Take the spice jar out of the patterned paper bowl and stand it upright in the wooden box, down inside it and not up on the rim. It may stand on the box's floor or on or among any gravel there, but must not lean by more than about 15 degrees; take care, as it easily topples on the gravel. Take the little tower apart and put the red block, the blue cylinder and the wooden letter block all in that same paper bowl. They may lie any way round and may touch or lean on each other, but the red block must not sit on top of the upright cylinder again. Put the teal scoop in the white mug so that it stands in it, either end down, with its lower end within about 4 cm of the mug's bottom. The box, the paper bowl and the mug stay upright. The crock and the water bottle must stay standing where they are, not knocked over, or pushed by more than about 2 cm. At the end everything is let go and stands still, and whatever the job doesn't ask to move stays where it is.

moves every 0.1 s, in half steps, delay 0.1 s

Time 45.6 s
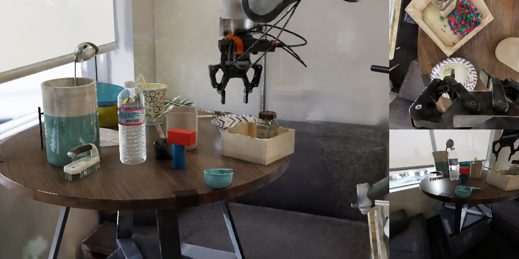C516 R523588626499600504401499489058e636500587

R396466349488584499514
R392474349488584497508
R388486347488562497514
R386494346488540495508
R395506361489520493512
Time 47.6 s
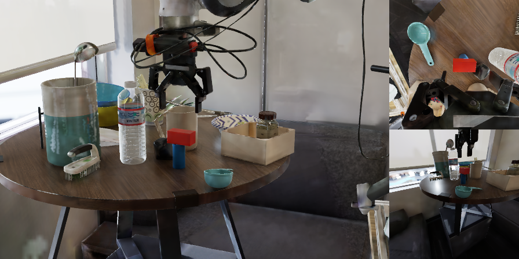C516 R490583577501600500409501542088e609504592

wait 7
R498516502500502500500
R496532502500504500500
R496550502
R494564503500504502500
R492566501
R492562501
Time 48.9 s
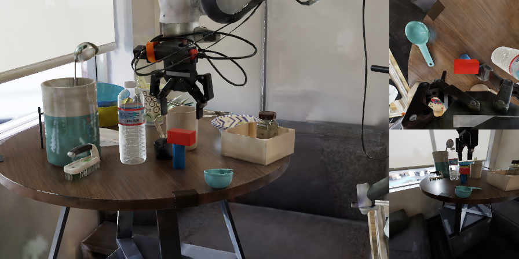C516 R491588577502600501410501544088e608504592

R494552501
R494546501
R494534501
R494524501
R494516501
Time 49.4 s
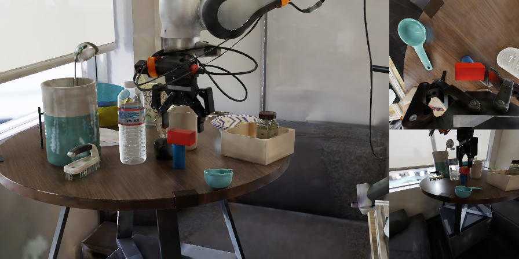C516 R492595577502600501410501544088e608504593

R492512501
R492510501498500504460
R492510501498500504460
R492510501498500504460
R494510503498500502460
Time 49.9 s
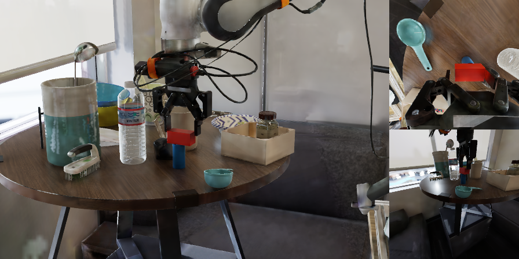C516 R491596577501600501410501544069e608504593

R496506502498500500460
R500506500498500500460
R500506500498500500460
R500506500498500500460
R502506500
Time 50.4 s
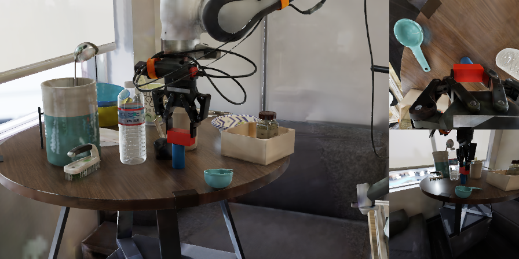C516 R490596577500600501411500545059e608504593

R502506498
R502506498
R502506498
R502506498
R502506498
R502506498
R511488507498496498490
R518470518498492498490
R533444549498480498490
R549420576498470498490
R563396603498460498490
R575382616500452498490
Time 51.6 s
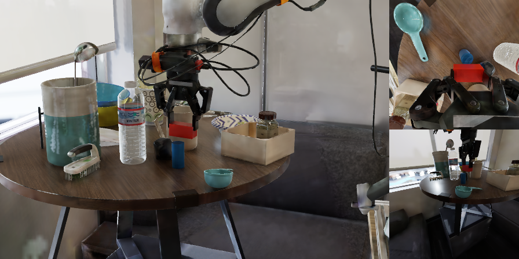C516 R492592585500600500407500536059e611503593

R582394627500446500490
R584412633498442498490
R583452637498440498490
R579484642498440498490
R576522636498440496490
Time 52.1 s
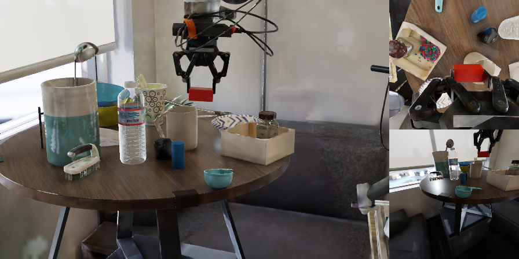C516 R504578612499600502400499504059e622500592

R574546630496442498490
R571562626496444500490
R571568624498446502490
R566560611498450502490
R561550597500454502490
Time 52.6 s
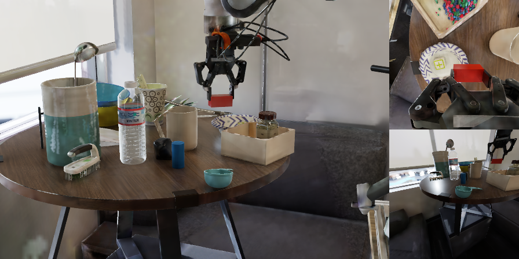C516 R517590640501600500404501471059e625500594

R548530568500464502490
R536516547502472502490
R520502522502482502490
R511490509502488502490
R504484502502492500490
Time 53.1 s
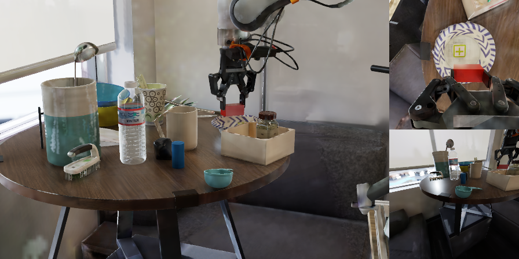C516 R524598651500600499411500455059e626500596

R504482502502494500490
R502480502
R502480502
R504482502
R504486502
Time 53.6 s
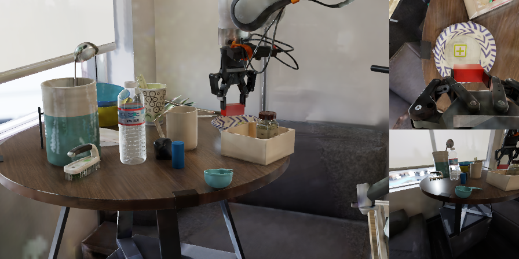C516 R524597652500600499412500453059e627500596

R504490500
R504496498
hold
hold
hold
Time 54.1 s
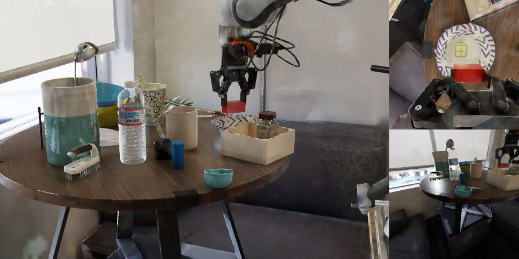C516 R525596651500600500412500452059e628500595

R498500504
R496500504
R496502504
R496502502
R498504502
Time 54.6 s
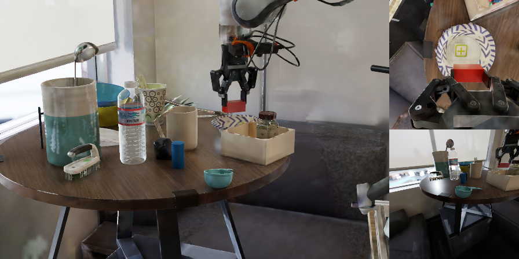C516 R525596651500600500412500452059e627500595

R498504502
R490522503
R484538505
R486552505
R486560503
R492560499
R499556492
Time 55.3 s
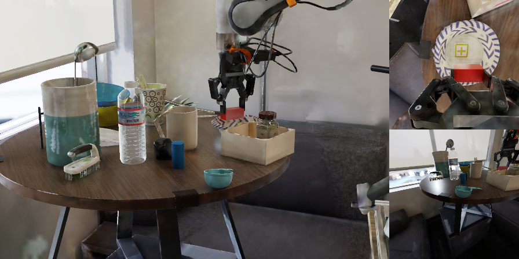C516 R524602652502600499412501452059e624500597

R505548488
R509542485505502506490
R509528487505502506490
R509518489505502506490
R507516491
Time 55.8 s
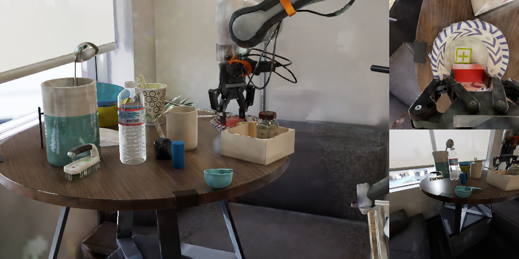C516 R524608651502600499413501451059e623501598

R507516491
R507516491
R507516491
R507514491502504502514
R507514491500504502512
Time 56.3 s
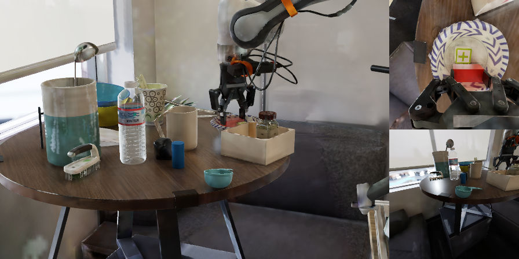C516 R524608651500600500413500451059e623501598

R507514493500502500512
R504508496500502500506
hold
R496490500
R496490500
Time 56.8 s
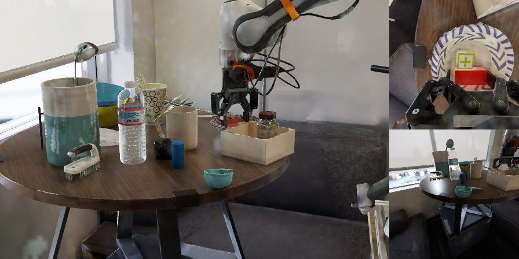C516 R526611650501600500412501452072e624500597

R496490500
R498490502
R498492502
R500494502
hold
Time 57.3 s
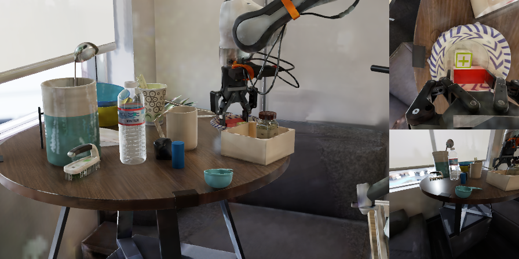C516 R525610650500600500412500452072e624500597

hold
hold
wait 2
R503480494
R503460488
R486432461
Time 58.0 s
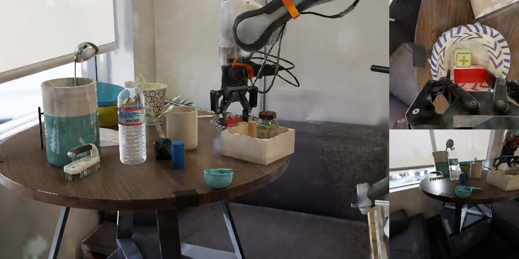C516 R525609650500600500412500452072e625500597

R472412434
R455396404500498502500
R446388384
R436394371
R432402366498498500500
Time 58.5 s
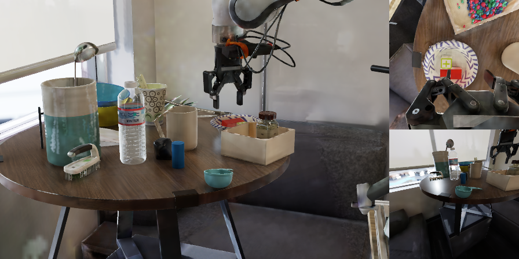C516 R519592637501600502413501451072e628500593

R421428358
R412450351494498501500
R404486346494498501500
R396514345492498499500
R396542345492498497495
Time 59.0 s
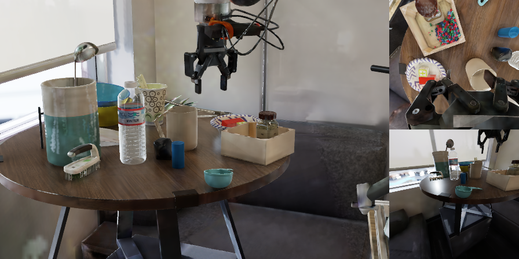C516 R507578610499600504414501449072e626500590

R398556348492498497495
R406562366494498497495
R413562381
R430554414
R446544437
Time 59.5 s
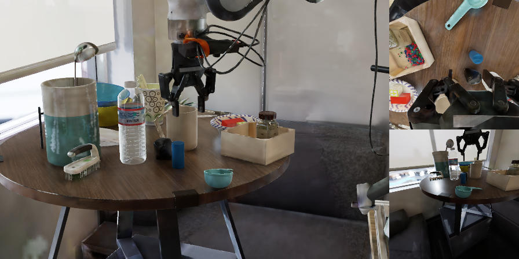C516 R494587584501600501415502448066e613503592

R461528463
R472516480
R477508488
R479506490
R481506490
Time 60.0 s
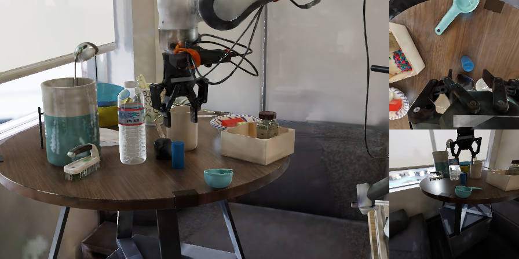C516 R490590579502600501414502448066e607504592

R483508489
R485508491
R490508495
R492504499
R496500502
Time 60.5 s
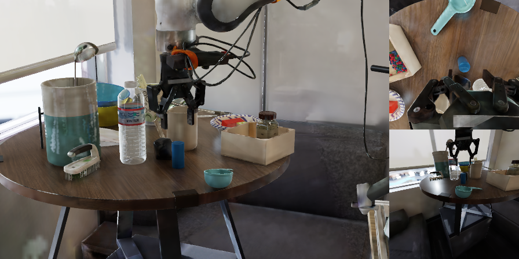C516 R488591577501600500415501448066e606505593

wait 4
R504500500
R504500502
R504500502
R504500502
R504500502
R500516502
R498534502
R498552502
